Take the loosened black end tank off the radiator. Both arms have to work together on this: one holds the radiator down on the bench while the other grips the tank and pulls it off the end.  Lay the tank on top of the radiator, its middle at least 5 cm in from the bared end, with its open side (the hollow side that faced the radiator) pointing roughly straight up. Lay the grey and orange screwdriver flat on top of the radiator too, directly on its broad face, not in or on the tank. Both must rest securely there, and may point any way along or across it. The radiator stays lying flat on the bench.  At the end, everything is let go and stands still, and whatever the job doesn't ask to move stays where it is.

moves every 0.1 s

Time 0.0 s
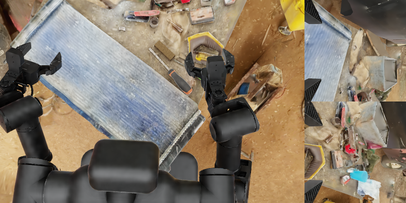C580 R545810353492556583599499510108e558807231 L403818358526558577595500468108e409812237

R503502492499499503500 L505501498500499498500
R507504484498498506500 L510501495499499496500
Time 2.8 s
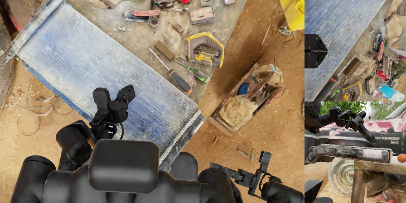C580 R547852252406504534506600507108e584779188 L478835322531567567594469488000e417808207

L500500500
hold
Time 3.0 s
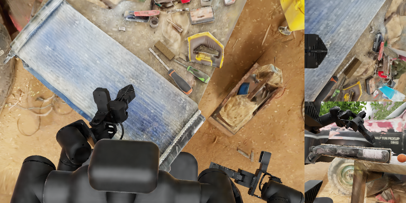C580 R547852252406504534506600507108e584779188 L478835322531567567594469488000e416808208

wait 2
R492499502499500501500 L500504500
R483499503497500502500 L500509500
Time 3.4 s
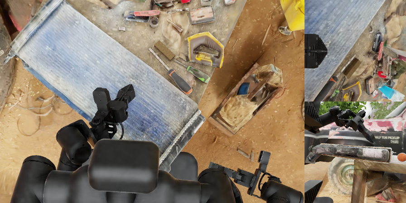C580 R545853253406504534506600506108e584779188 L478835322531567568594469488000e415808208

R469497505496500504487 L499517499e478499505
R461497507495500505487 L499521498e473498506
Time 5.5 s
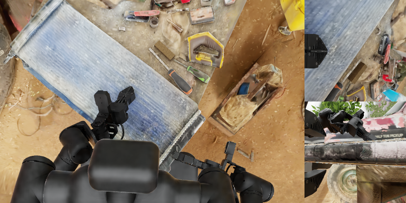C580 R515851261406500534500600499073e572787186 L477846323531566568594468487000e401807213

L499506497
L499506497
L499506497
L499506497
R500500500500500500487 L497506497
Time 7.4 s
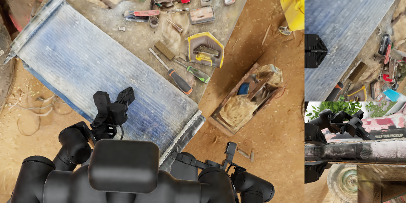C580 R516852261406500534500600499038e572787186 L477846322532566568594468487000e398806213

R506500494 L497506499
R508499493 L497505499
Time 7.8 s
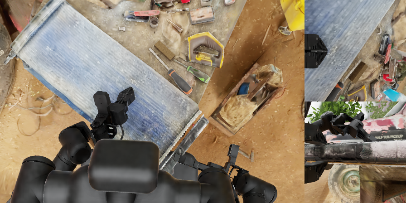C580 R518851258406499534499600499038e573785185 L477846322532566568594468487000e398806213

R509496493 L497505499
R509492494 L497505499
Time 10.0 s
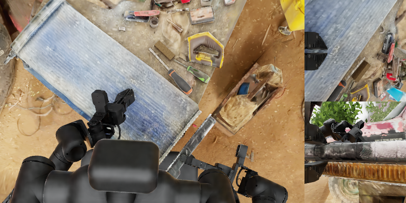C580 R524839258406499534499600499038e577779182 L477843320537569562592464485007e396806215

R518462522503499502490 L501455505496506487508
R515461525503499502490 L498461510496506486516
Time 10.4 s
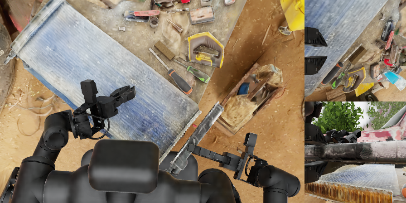C580 R529826266406496533496600502038e581779185 L479832320555565553582447480020e393806220

R493473533503499503490 L502478507494507485512
R481478535503499503490 L501479509494507485518
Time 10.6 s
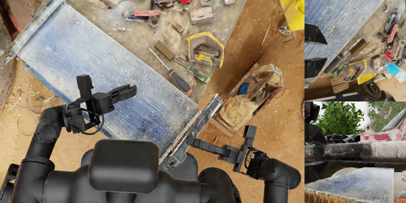C580 R526820274405493532494600503038e581783189 L480827320567559544572434479031e392806225

R474483537504499503490e501518524 L502480507494507485513
R467485538504499504490e502517527 L502480507494507486518
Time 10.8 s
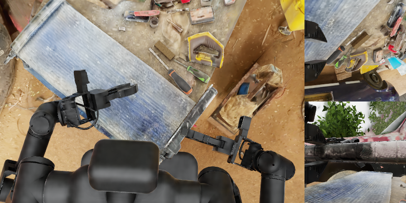C580 R521817282405491531492600506038e581786194 L481823321576554537563426478041e390806229

R466489536503498504490 L503480506494507486512
R464488536503498504490 L503479506494507485517
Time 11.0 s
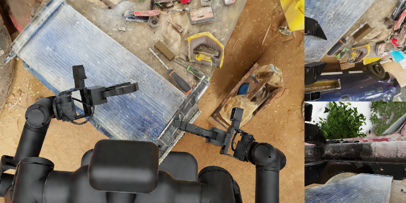C580 R514816289405489530490599507038e580790200 L482819321583547530554418479050e388805233

R464487538503499504490 L503480506493507485512
R464486538503499505490e493518534 L503480506493507485517
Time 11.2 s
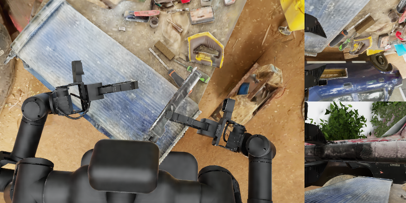C580 R507813296405486529488599509038e577795206 L483815321589539523543412481058e387805238

R464486538503499505490e493516536 L505480505493508485512
R469490531502498503490 L506481504493508486517
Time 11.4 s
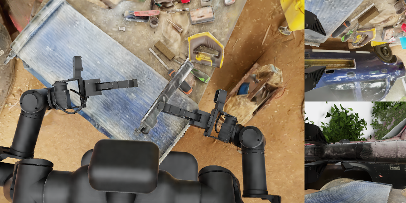C580 R500811303406483528486598510038e576798212 L484812322594530516532407484067e387804242

R474490526502499503490 L506481504494508486513
R483493519 L518487504496506489508
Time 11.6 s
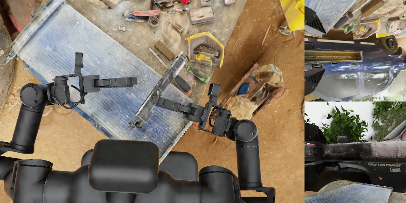C580 R496810307406482527484598511038e574800217 L486809322597521510523404486076e388804247

R488494513 L530494506497504492500
R494497507 L539498503498502495500
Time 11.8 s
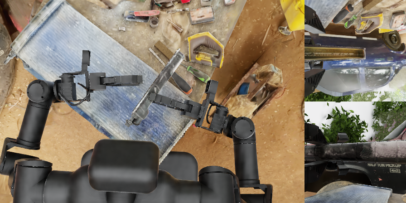C580 R494809309406482527484598511038e573801218 L490808323598518507518402488077e391805249

R497498503 L539501503
L534501502500500500494e517505507
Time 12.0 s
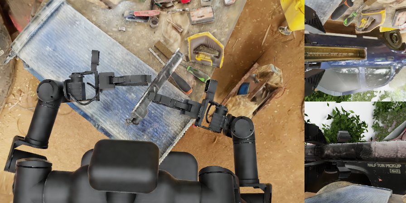C580 R494809310406481527484598511038e573801219 L500809323598517507517402489077e397807251

Re504498503 L527500503501500500494e512502508
Re505498503 L517499503501500500494
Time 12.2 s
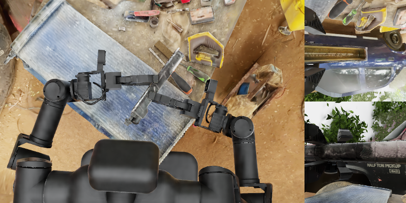C580 R493809310406481528484598512038e573801219 L504810323598517507518402489073e399807252

L512497501
L506497502
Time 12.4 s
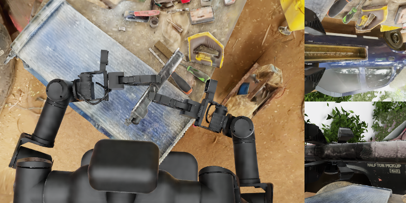C580 R493809310406481528484598511038e574800219 L506810323598517506518402489071e400808252

L503497502
L501497503
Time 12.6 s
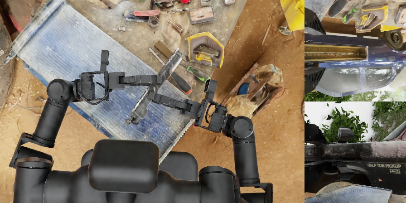C580 R493809310406481527483598511038e574800219 L506810323598517506518402489071e400808253

L501497502
L501497502
L501497502
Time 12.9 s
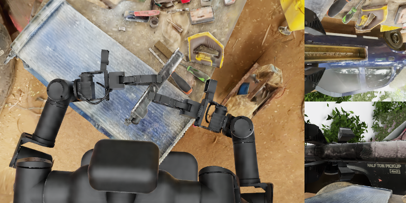C580 R493809310406481528483598511038e574800219 L506810324598517507518402489071e400808253

L501497501
L501498500
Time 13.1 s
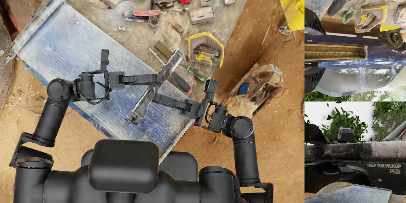C580 R493809310406481528483598511038e574800219 L506810324598517507517402488071e400808253

hold
hold
hold
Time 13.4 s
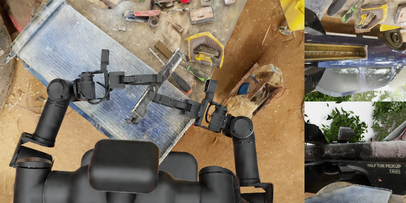C580 R493809310406481528483598511038e574800219 L506810324598517507517402488071e400808253

L501499500500500500484
L502499499500500500484
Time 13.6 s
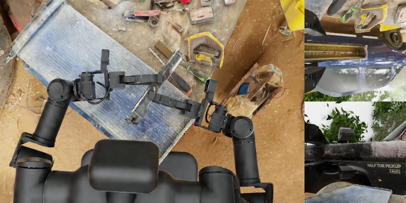C580 R493809310406481528483598511038e574800219 L507810324598517507517402488064e401808253

L501499499500500500460
L500500499500500500460
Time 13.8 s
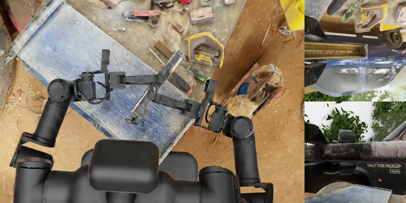C580 R493809310406481528483598512038e574800219 L507809324598517507517402488044e401808253

L500501500500500500460
L500500500500500500464
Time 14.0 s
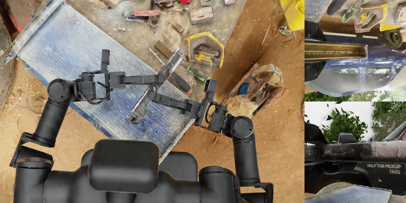C580 R493809310406481528483598512038e574800219 L507809324598517507517402488038e401808253

L500500499500500500464
L500500499500500500464
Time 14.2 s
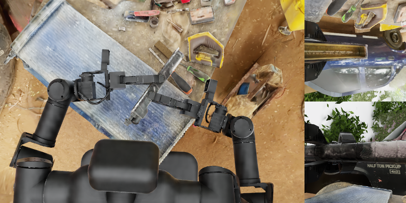C580 R493809310406481528483598512038e574800219 L507809324598517507517402488038e401808253

R500501500500499500530
R500501500500499500530
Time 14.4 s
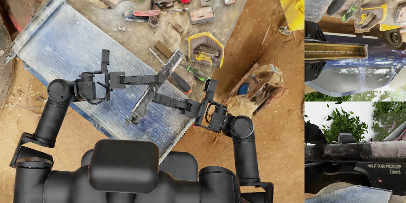C580 R493809310406480527483598512046e574800220 L507810324598517507518402488038e401808253

R500501500500500500528
R500501499500500500514
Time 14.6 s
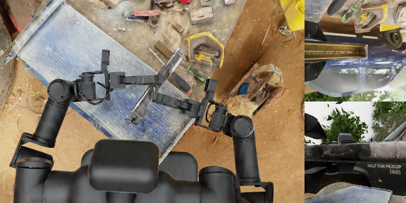C580 R493809310406480527483598512065e574800220 L507810324598517507518402488038e401808253

R500500499500500500505
hold
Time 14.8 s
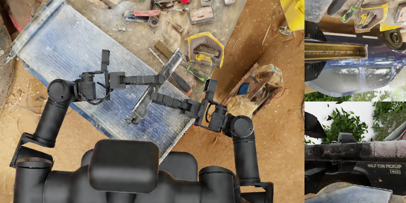C580 R493809310406480527483598512067e574800220 L507809323598517507518402488038e401808253

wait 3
R513503496
R526505493
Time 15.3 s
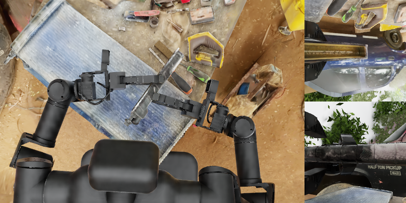C580 R496809309406479527482598512067e575799219 L507809323598517507518402488038e401808253

R536513493501499495500 L496501502500499502490
R539515494502498491500 L493503503501498504490
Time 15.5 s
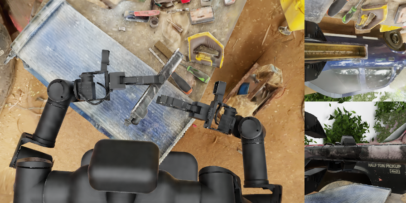C580 R503811307405483525486598513067e580797219 L506810323598519507519403488038e400808252

R528515503504496484500 L486505506502495509490
R515515510505494479500 L481507508502494512490e482495494
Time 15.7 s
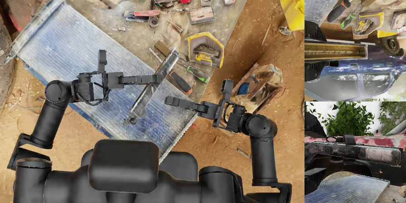C580 R508815308403494522498599515067e584794221 L503811325596526511527405488038e398807251

R508511514507493478500 L475506510503492515490e479494494
R506510513507492477500e523481527 L472509510503491519490
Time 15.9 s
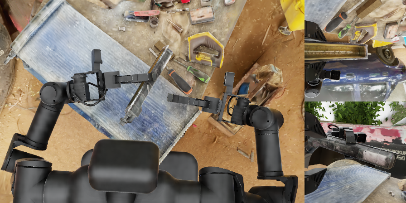C580 R510818311402509518513597520067e588791226 L498814327591537517539409488038e394806250

R506511513507492477500e523479528 L471507509503491519490
R506510514508492477500 L471507510504491518490
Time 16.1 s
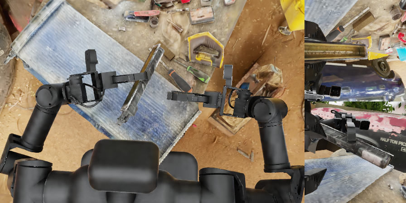C580 R511820313404525513527593525067e592787232 L492816329584549524553416489038e391805249

R506511514508492477500 L471508511504491518490
R506510514507492478500 L471508511504491519490
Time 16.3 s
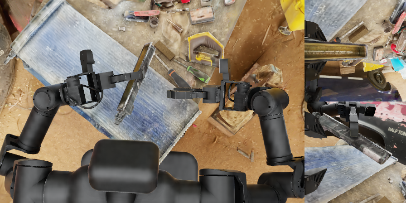C580 R513823316409539510540586531067e594784238 L486818331575559530564424491038e389804248

R506510514507492478500e512479531 L471507511504491519490
R506509514507492477500e511477531 L471507510504491518490
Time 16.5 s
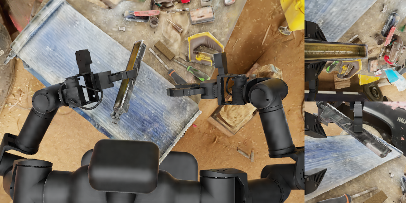C580 R514826318416553507552577537067e596781244 L480820333563568537575434494038e387803248

R507510514507492477500 L472508510504491519490
R505509514507492478500 L472508510503491519490
